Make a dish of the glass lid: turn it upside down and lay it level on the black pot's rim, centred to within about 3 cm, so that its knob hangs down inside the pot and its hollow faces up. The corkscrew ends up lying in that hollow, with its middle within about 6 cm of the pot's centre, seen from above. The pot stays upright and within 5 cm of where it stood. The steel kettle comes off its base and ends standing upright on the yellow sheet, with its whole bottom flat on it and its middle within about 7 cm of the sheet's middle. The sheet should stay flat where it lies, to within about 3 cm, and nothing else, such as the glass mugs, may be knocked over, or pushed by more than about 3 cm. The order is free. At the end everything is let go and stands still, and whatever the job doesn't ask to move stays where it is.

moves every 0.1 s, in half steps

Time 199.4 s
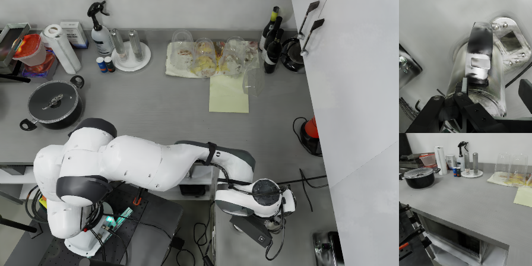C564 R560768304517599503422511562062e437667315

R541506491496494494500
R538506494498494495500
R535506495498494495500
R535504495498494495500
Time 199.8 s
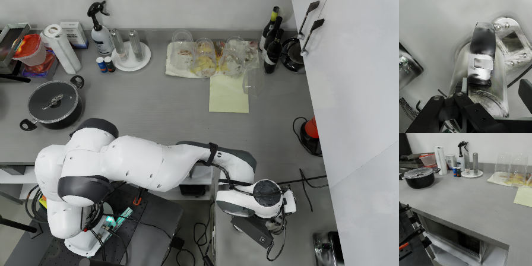C564 R561769303517599503422511561062e438667315

R534504495498494495500
R531504496498494495500
R522506497
R513504498
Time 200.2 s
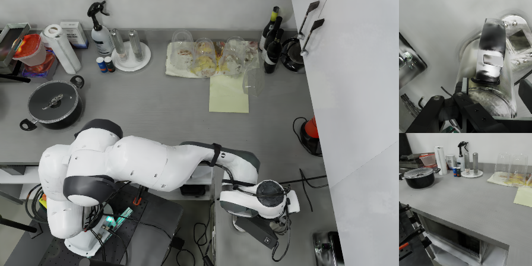C564 R564769303518598503421513559062e440669316

R504500499
hold
R497496501
R496496501
R496498501
R496498501
R495498502
R495498502
R495498502
R495498502
R499526508500508500500
R504552512500514500500
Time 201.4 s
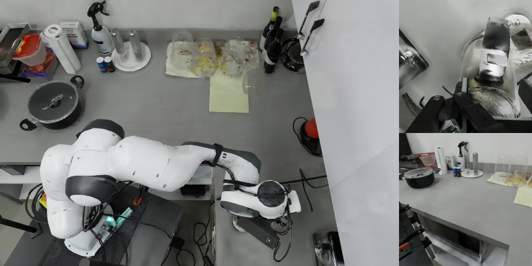C564 R565770303519598503421514560062e441670316

R506558515500516500500
R510570514500514500500
R513566513500512500500
R512560508500510500500
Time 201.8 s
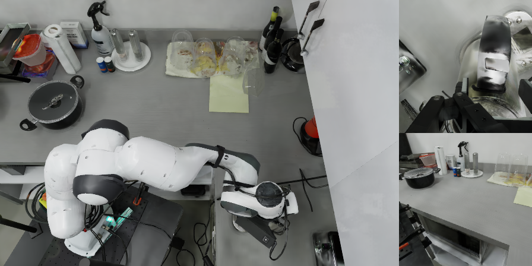C564 R566778304519598502424514563062e444672317

R511544506498508499500
R509538505498506499500
R509532505
R509532505
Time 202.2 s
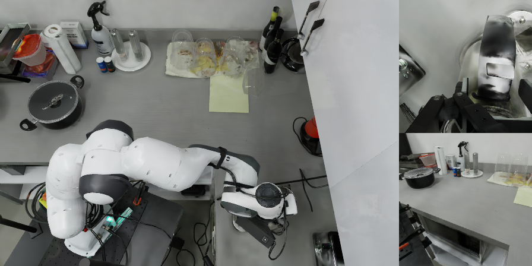C564 R567783304520598501424514564062e446673318

R509532505
R509532503
R509532503
R509530503
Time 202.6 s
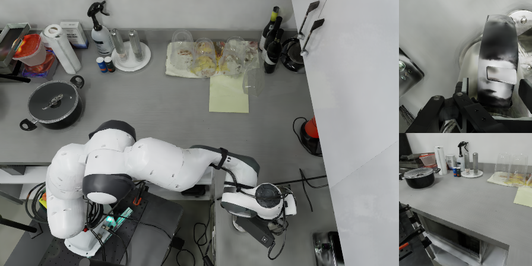C564 R567786305520598501425514564062e448675318

R508524503
R508518503
R508514501
R508510501
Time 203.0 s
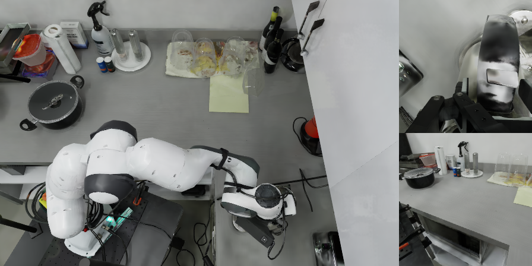C564 R568787305519598501425514564062e448675319

R508510501
R508510503
R506508502
R506504502
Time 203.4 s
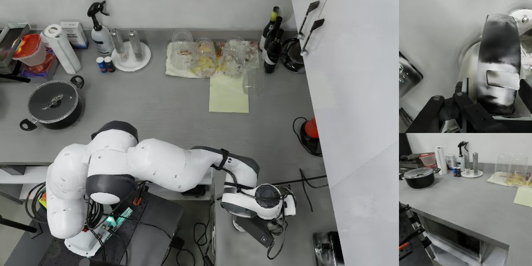C564 R568788305520598501425514565062e449676318

R504500499
R504498499
hold
hold
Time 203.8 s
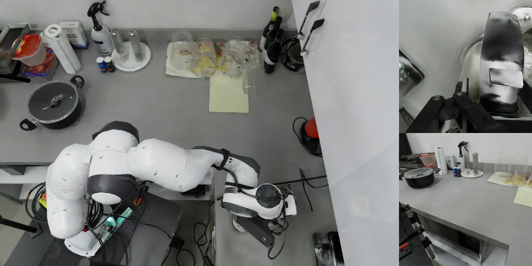C564 R569788305520598501426514565062e449676319

hold
hold
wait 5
R496500499499500502460
R496500499499500502460
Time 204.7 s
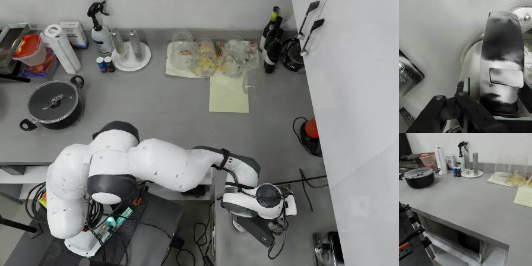C564 R569788305520598501426514565055e449676319

R496500499499500502460
R498500499499500502460
R500498500500500500460
R502498501500500500462
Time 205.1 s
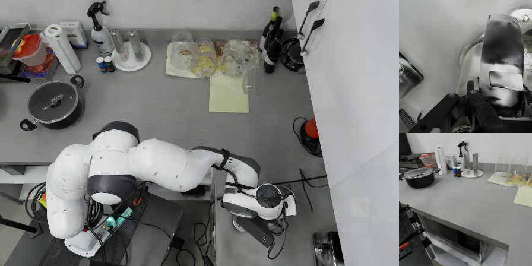C564 R568789305519598501426514565039e449676318

R502498501500500500462
R502498501500500500462
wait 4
R499474502
R499448502
R491406508
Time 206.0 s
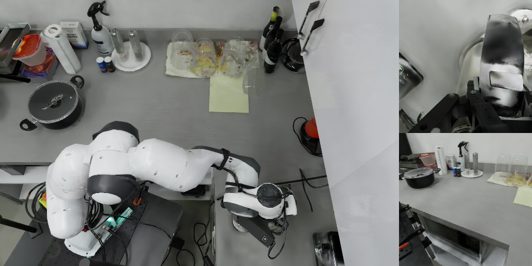C564 R568788305519598500426514565039e450676319

R483364513
R470350545
R473368542504500495490
R463378570504500493490
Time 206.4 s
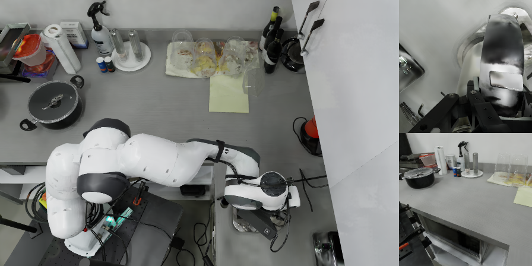C564 R567775309517599499425513565039e444672319

R460416581504498493490
R456442591504498495490
R454460596504498495490
R454468598504498495490
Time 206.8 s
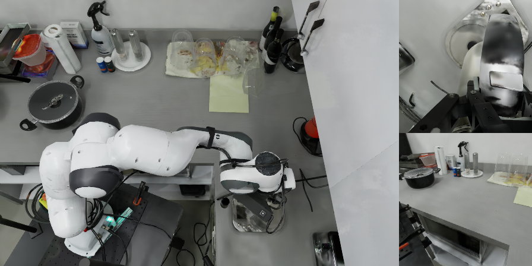C564 R563772322516599499425513564039e440669321

R456468597504498493490
R461464596505498491490
R463460595505498491490
R468458595506498489490
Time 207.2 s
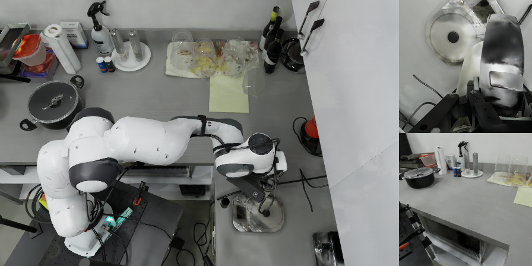C564 R558773337514599498424512564039e438668324

R468458593506498489490
R470460593506498487490
R470460595506498487490
R470462595506498487490
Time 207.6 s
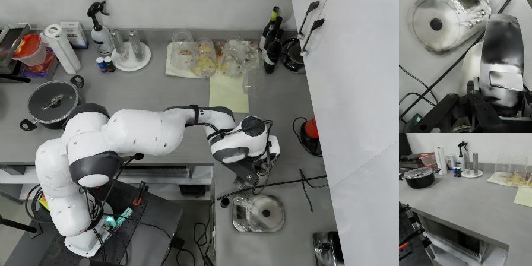C564 R554774351514599498424512563039e436668327

R470462595506498489490
R470462595508496490490
R472462594508496490490
R474462595508498490490
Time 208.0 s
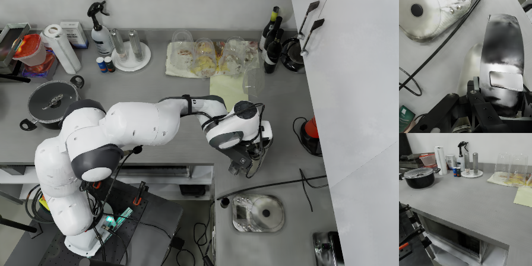C564 R549775366514599499423512563039e435668330

R477464593506498489490
R478466594506498489490
R482466597506498489490
R485468599506496489490
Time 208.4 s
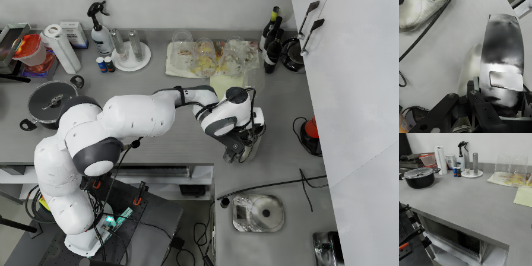C564 R544775379515599499423512562039e433668333

R489468600506496489490
R492470603506496489490
R494470604506498489490
R496468604505498491490
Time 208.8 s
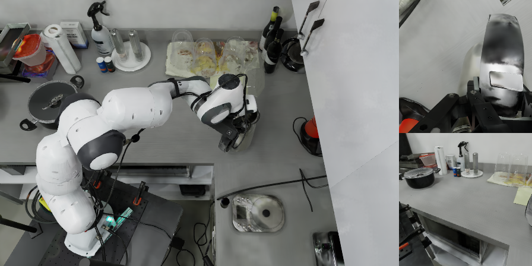C564 R539776393516599500422513561039e433670337

R496468604505498491490
R495468606505498491490
R494468604504498493490
R492470603504498495490
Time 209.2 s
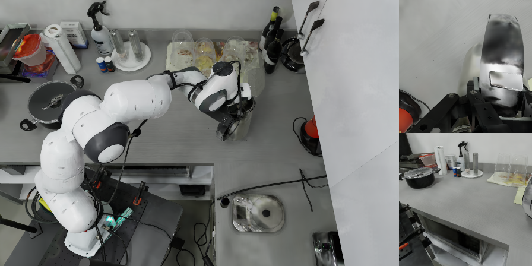C564 R536777408517599501422513561039e434672342

R492470603504498495490
R494472604504496495490
R495474606504496495490
R497476607502498494490e500532551
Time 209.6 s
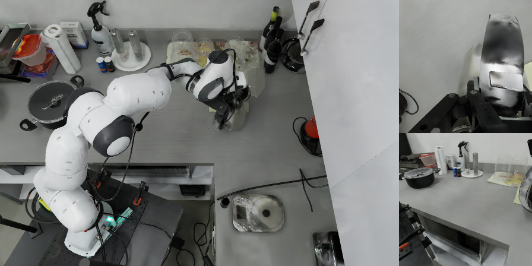C564 R533779422517599501421513560039e435677348

R499476608502498494490e501538553
R503480609502498494490
R507482610504498495490
R511484610504498495490
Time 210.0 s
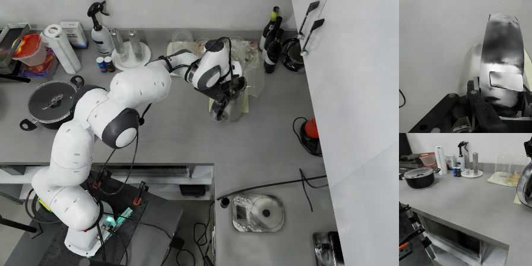C564 R530782436517599500421514559039e437683356

R516488609506498496490
R517492611506500496490
R516492607506500496490
R515486587506500496490
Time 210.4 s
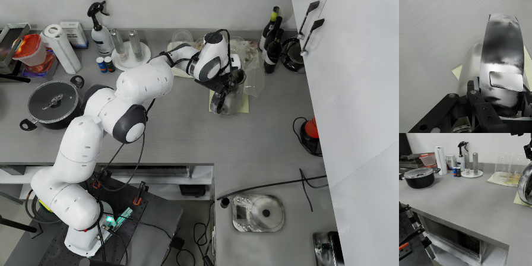C564 R531786447518598499421515560039e439692363

R515482581507498498490
R513476572507498498490
R513472568507498498490
R510470563508498496490
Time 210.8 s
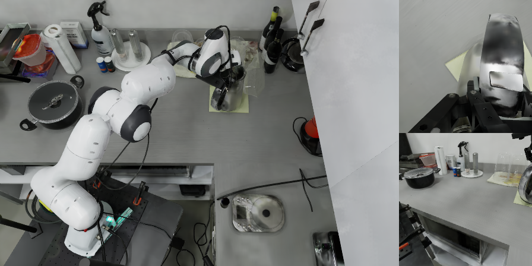C564 R532789454518598499421515560039e441701367

R508470558508498496490
R505468553507498498490
R502468549507498498490
R503466547507498498490
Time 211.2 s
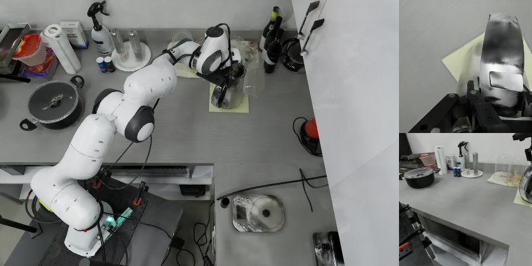C564 R532791459518598499421515560039e443706370

R503466546507498498490
R502466545507498498490
R501464540507496498490
R501462534508496496490
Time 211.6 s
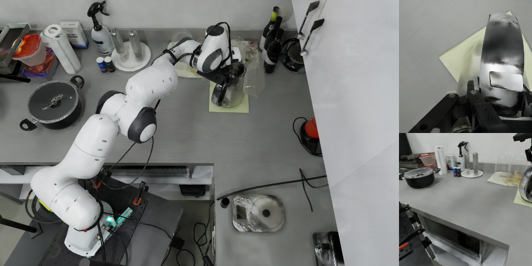C564 R533792461518598499421515560039e444711371

R500460530508496496490
R499458527507496498490
R500456525507498498490
R498456525507498498490
